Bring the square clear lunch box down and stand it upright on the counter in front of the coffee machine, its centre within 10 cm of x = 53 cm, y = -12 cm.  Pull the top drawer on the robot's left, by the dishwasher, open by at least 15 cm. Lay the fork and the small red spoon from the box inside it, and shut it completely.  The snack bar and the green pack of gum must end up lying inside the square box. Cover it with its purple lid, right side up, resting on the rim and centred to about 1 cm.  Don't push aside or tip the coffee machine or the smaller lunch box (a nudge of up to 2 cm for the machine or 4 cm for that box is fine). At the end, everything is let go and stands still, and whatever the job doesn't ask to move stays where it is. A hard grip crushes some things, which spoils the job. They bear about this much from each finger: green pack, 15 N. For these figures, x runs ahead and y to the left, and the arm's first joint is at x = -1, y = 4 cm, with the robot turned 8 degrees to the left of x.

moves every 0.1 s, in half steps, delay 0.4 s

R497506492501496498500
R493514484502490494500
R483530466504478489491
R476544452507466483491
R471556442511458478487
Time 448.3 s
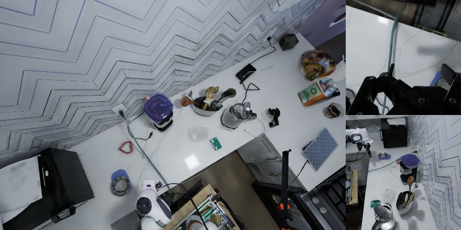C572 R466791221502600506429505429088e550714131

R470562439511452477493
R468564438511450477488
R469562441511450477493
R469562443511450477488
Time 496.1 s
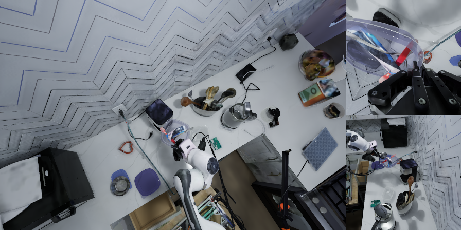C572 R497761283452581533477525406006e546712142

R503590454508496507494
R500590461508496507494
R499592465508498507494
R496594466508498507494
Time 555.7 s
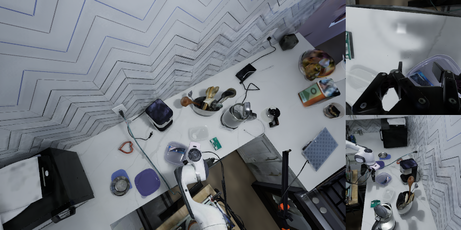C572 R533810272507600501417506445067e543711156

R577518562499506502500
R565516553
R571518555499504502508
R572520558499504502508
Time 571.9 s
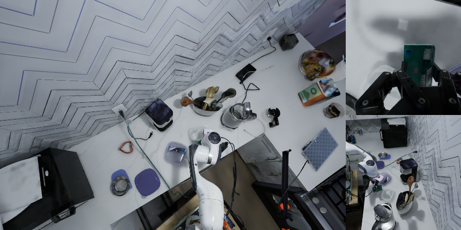C572 R550816290501600498426499433052e535715177

R412494468506468502500
R429494472506474502500
R427494474506474502500
R425492471506472502500
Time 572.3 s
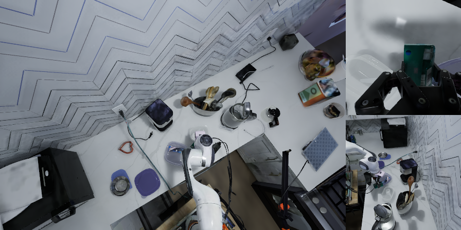C572 R539816286501600497435499424052e535714173

R414492468506468502500
R430492475506474502500
R428494474506474502500
R425494473506472502500
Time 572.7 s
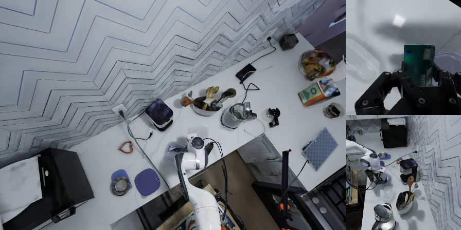C572 R527816283501600497444498417052e535713170

R415494469506468502500
R432494476506474502500
R436512477506476502500
R440532479506476502500
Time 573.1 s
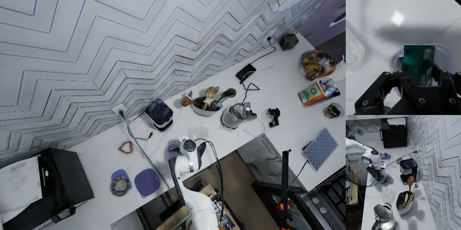C572 R516816279501600497455498411052e534713168

R453534482506480502500
R466550487504486501500
R481558495504490501500
R489560500504492501500
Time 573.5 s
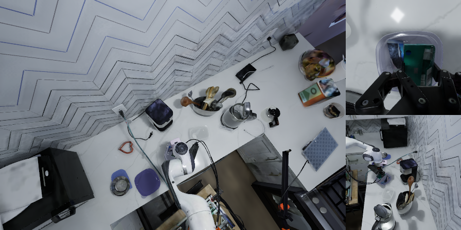C572 R506817276501600498466498406052e533712167

R490558503503494503500
R488550504
R488540504
R488532504
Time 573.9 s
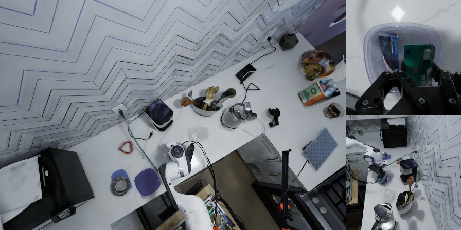C572 R503825274501600499470499404052e532713168

R488524504502498505500
R488520504502498505500
R488518504502498505500
R488520504504498506500
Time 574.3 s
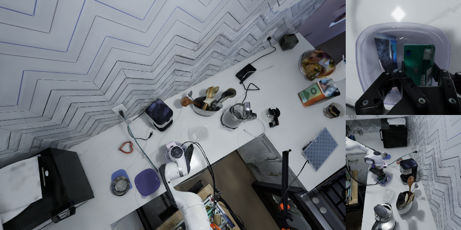C572 R503832274502600499471499404052e530714170

R486520503504498506500
R486518503502498505500
R486512503
R486506503
